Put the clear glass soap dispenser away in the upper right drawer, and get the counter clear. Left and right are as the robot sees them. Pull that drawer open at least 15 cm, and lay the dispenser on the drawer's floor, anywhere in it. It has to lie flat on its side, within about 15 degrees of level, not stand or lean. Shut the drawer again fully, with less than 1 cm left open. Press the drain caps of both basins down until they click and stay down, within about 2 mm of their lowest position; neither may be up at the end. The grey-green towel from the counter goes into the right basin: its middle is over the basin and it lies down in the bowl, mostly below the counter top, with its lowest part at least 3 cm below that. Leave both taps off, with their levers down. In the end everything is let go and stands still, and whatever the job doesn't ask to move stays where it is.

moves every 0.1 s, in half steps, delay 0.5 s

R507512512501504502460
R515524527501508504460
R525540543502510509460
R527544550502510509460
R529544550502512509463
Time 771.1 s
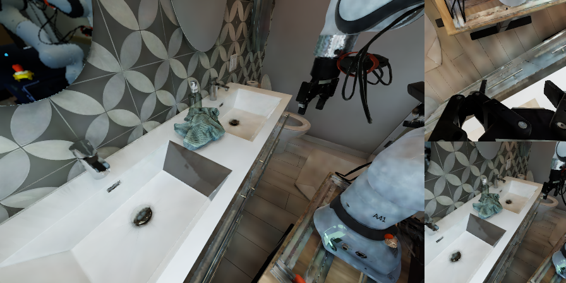C540 R585566361501599490410497458088e627484258

R527544550502512509472
R527544550503512511481
R525542549503512511490
R525542549503512511500
R523544548500514513500
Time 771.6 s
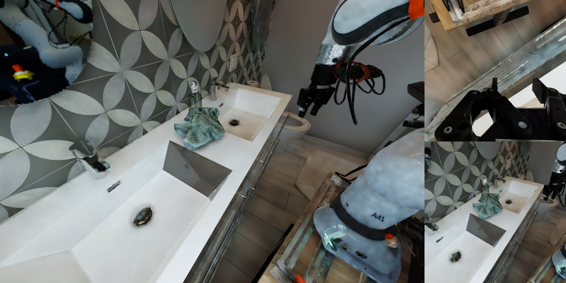C540 R590573370494599491406492466054e625481263

R525548549502516515500
R523548548504518516500
R519548547503520518500
R519548547503522518500
R521550548505526520500
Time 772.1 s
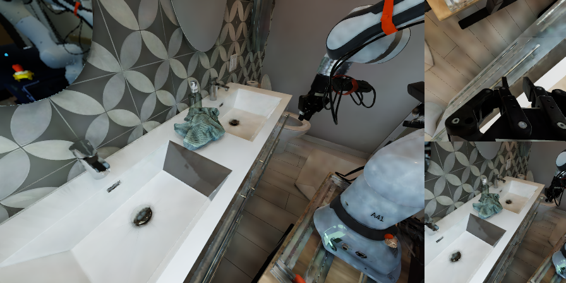C540 R597585382484599495404483477030e622476275

R518552545506528523500
R515552540505528524500
R515550540505528524500
R512548539505528524500
R512546537508530523500
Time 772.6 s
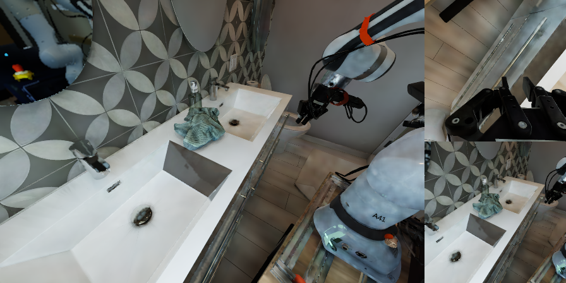C540 R603597394469595502405469496030e619473292

R508548536508530523500
R506552535507530525500
R501556540506528523500
R496558543506526521500
R482558541504520516500
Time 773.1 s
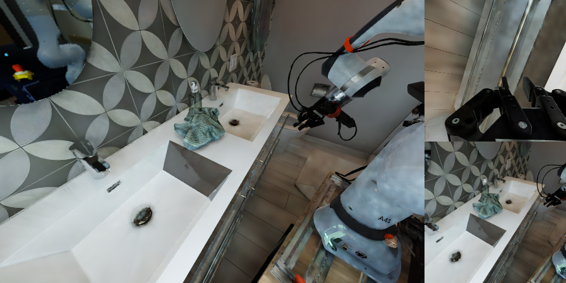C540 R608610404452586517416449520030e611474312

R479558538505514512500
R484534525502508507500
R482526518
R480522517
R476530518
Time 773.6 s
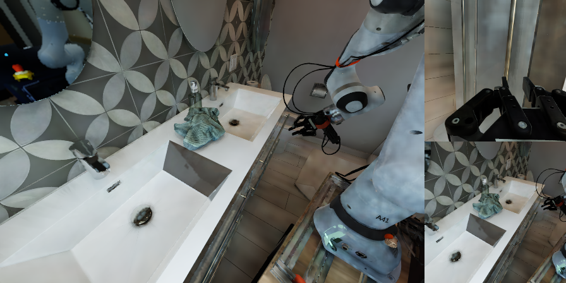C540 R608624413442574535436432537030e597482335

R484526512
R488514511
R491510510
R488516507
R490516507
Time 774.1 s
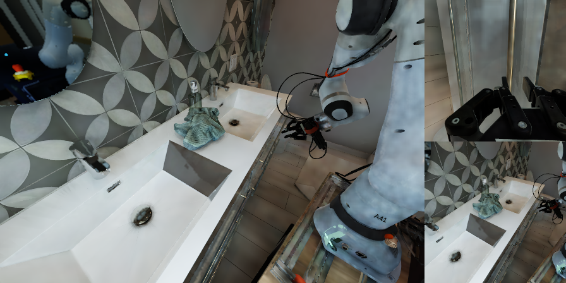C540 R603633418441571539441429539030e592489345

R491512508
R491510508
R492512506
R494510507
R497506503
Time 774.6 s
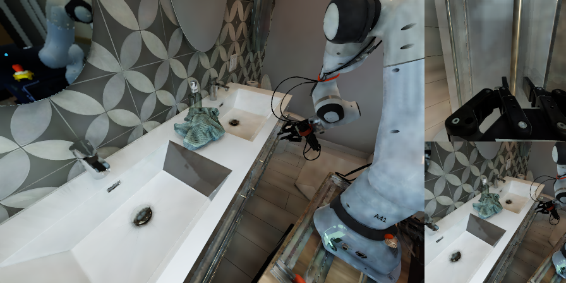C540 R599637420441571539441429539030e589493349

hold
hold
hold
R500502500500500500470
R502502499500500500470
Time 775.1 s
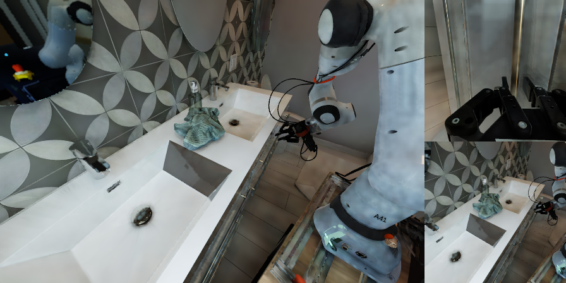C540 R598639422441571539441429539030e588495351

R502502499500500500472
R500500500500500500481
R500500500500500500487
R500500500500500500487
R508500494500500500487
R516502488
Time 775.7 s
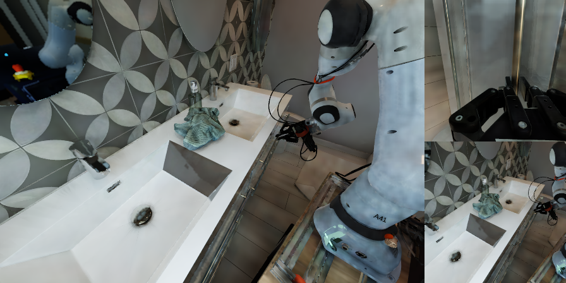C540 R598640422441571539441429539016e588495351

R539502474
R557502461
R570502452
R570502452
R565502456
R560502459
R562502458
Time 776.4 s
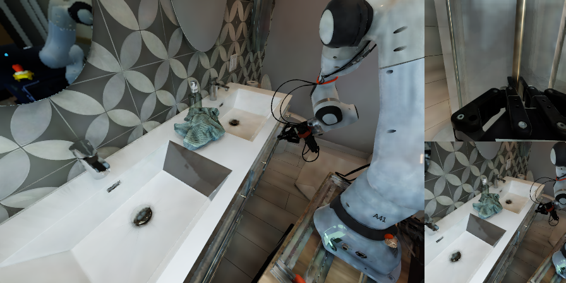C540 R601640420441570539442429539013e590495351

R565502456
R567502455
R565502455
R563502456
R562502458
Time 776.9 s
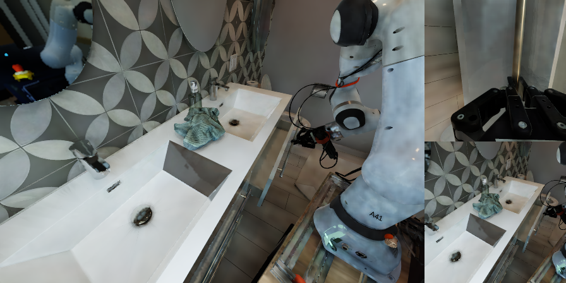C540 R617640409441570540441429539013e597495352

R562502458
R563502456
R555502462
R547502466
R529502479
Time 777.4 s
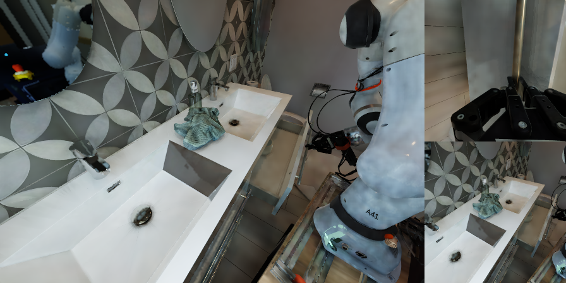C540 R633640399441570540441429539013e605496354

R518502487
R508502494498498499521
R504500495498498499521
R504500495498500499521
R502498499500500500513
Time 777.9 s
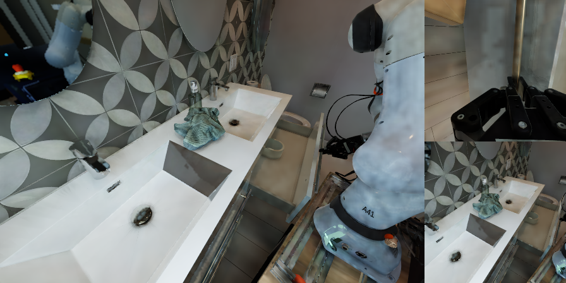C540 R646640390441570540441429539013e613498355

R501498498500500500505
hold
R513486491
R523472484
R528430481500494494540
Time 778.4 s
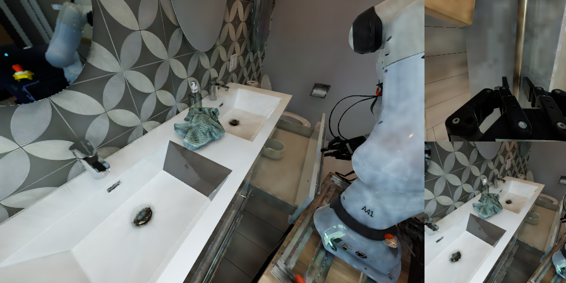C540 R648640389441571539441429539032e614498356

R526398483500488485540
R509378492500482479540
R495382494498480477540
R496402493495482480534
R496432499498488485525
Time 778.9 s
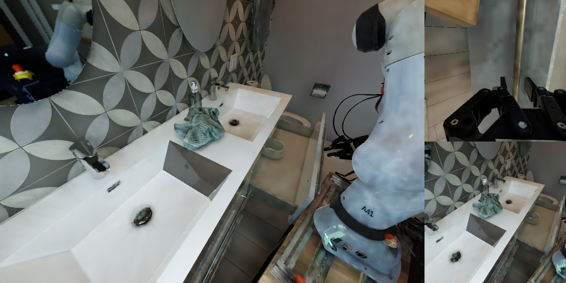C540 R651636387441571538440430538035e614495351

R495442494499488489517e601488303
R499448498501490488509e564504354
R507450498500492487500
R501468498497494489500
R493482502498496493500
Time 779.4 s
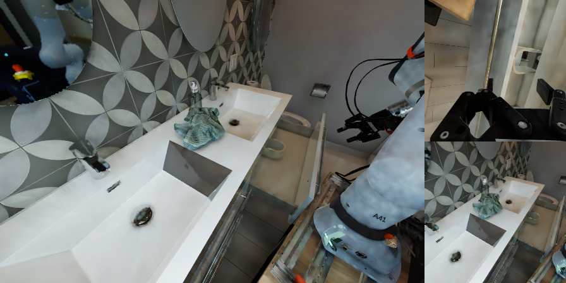C540 R653609385449581529423442527075e614475317

R500490500
R502502494
hold
hold
hold
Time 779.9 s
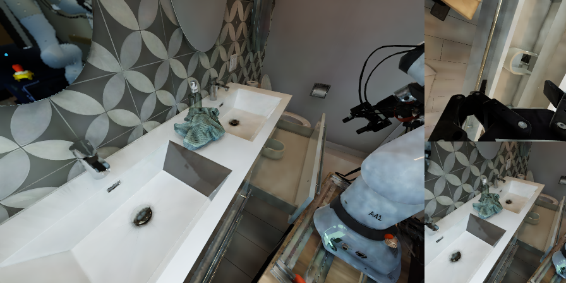C540 R653597385455585526416449521087e626474288

hold
R496500505e500500506
R490496514502494501500e498498514
R477492529506488502500e492496527
R464488544510482503500e488494542
R452486557513478504500e481492551
R438482569518474503500e477494558
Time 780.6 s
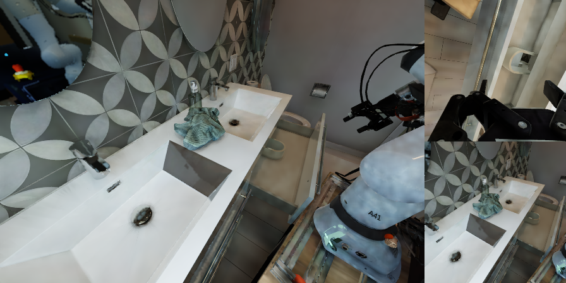C540 R653596385455585526416449521087e626474287

R423480579520470504500e471494562
R404478587524466505500e463496568
R390480593527462506500e457500575
R375480593531462509500e449504575
R357480591533460510500e445508574
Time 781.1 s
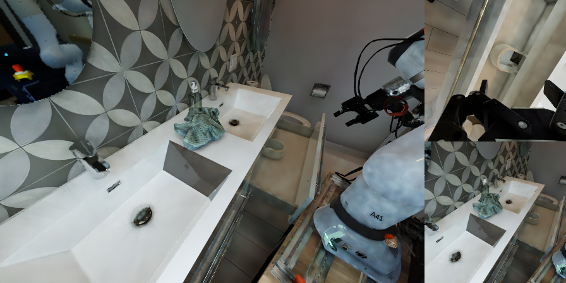C540 R644593395450583526415447503087e623473295

R343482589535458510500e440512570
R330484584538460511500e433516566
R320486574540460512500e426520560
R314492558542462514500e424524553
R316494546541464516500e428528548
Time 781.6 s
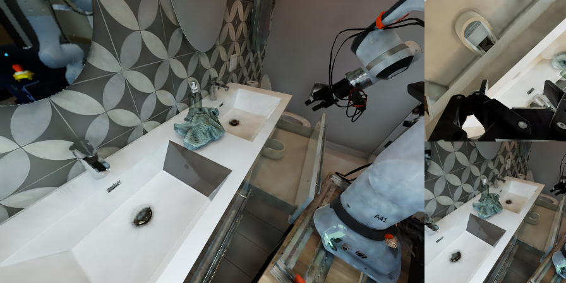C540 R615588418437574525424448461087e613473312

R317494536539466518500e428530541
R318496524537470517500e430532534
R333498514537474517500e432532526
R349500502533478516500e439530517
R366500494528482517500e446528513
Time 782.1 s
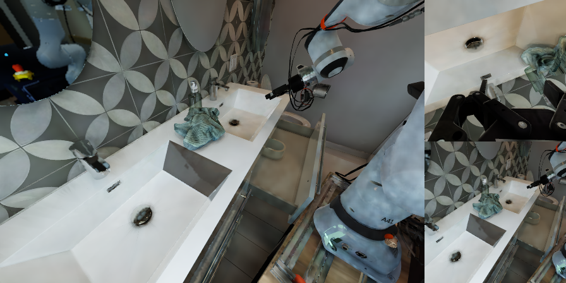C540 R566585436421558521452463420087e595478326

R387500494525484514500e455526510
R413502491521488512500e464522508
R437498494514492508500e476516503
R467498499508498507500e487508502
R491496502e496502501
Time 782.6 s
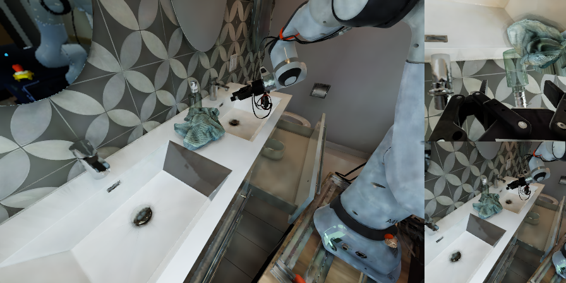C540 R521584438409540513480487403087e578486333

R503496503
R501496502
R499496502
hold
hold
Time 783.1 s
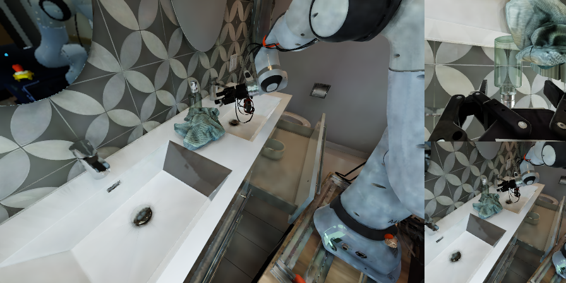C540 R502585436406531510489499401087e570490335

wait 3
R483506501
R465510500
R441518502
R431520507
R430516511
R436514511
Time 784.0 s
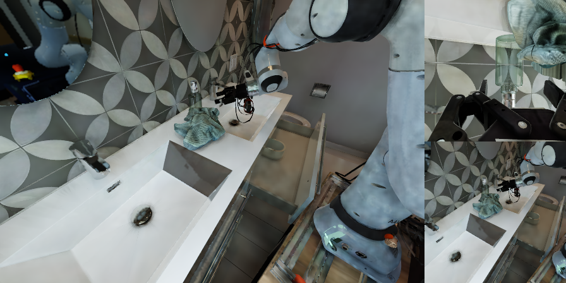C540 R502585436405530511488500401087e569491335

R460508507
R469506508
R471504508
R465506506
R471508506
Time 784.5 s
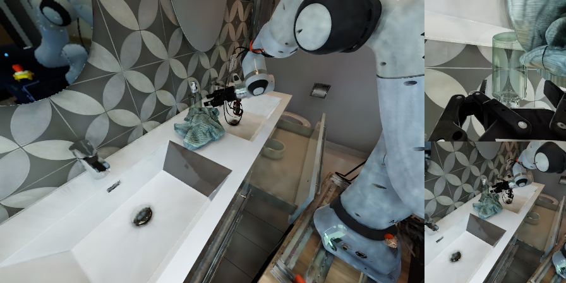C540 R487588437405530511489500401087e563495336

R482504505
R486502506
R484502504
R484504506
R484504504
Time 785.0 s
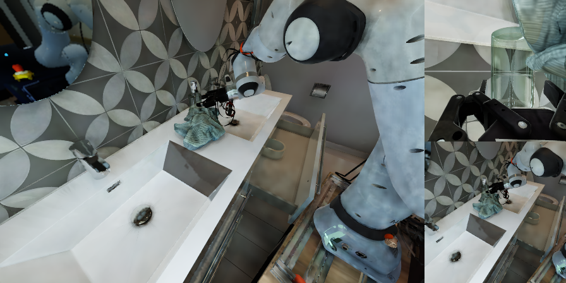C540 R478590437405531511489500401087e559498336

R486504504
R491502504
R495500503
hold
hold
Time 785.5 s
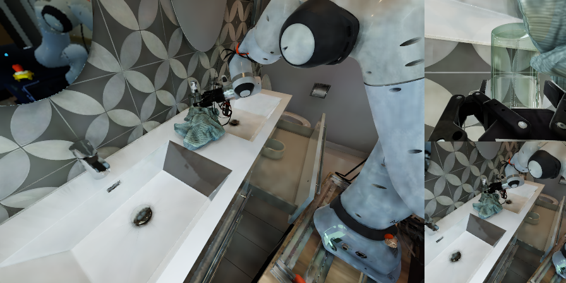C540 R474590438405530511489500401087e558500337

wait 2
R499500502500500500460
R499500502500500500460
R499500502500500500460
R500500500500500500460
R498502499500500500460
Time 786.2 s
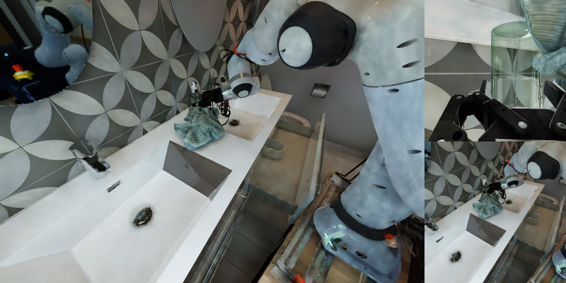C540 R473591438405531511489500401087e557501337

R498502499500500500460
R500470500500500500460
R500438500
R513400491
R530386484
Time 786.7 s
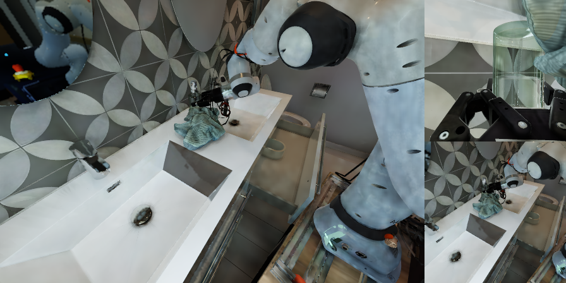C540 R473591439405531511488500401071e557500337

R537430480
R527470485
R515494490
R511486491
R512478493
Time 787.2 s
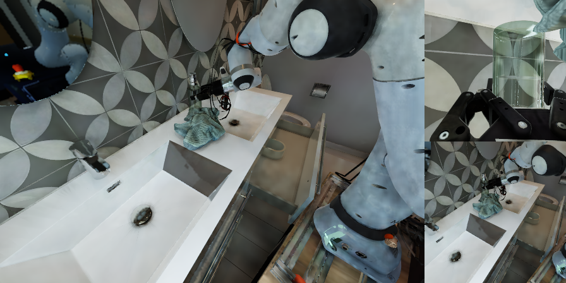C540 R474578438406531511488500401071e560496334

R515480492
R513484491
R513482491
R509482496
R504484499
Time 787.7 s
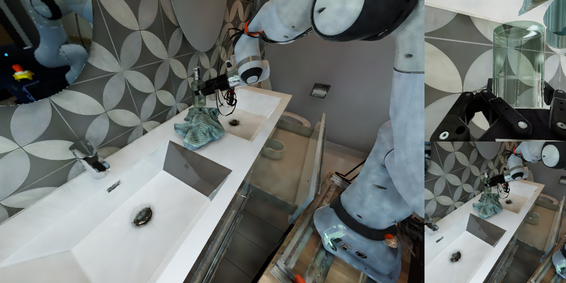C540 R479573435406531511488500401071e566489330

R500488500
R500488500
R502488501
R502488501
R500488500
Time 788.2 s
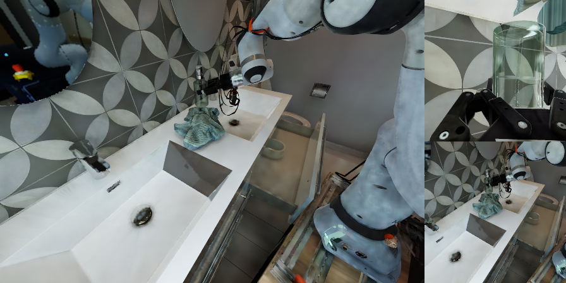C540 R482572433406531511488500401071e568487328

R500494500
hold
hold
hold
hold
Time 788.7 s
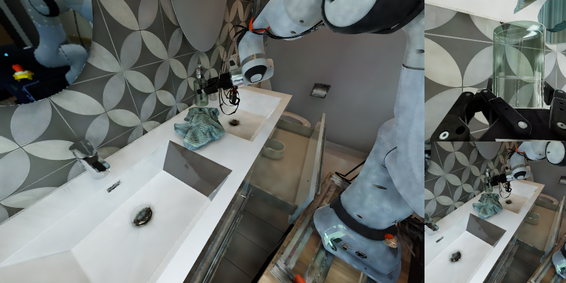C540 R482571433406531511488500401071e569487328

hold
R530498496492506498490
R560498493485512496490
R578496489483516495490
R572494488484516497490
R565500490485514496490
R565500490483514495490
R570496495483516495490
R570498497483516495490
